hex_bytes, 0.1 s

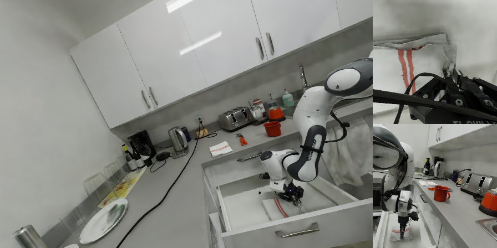R 379 747 577, 21 98 -6, 96 -22 -17, 10. Camera 413, -6 14 99, 93 38 0

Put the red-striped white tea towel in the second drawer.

8038017FA809807801FF4
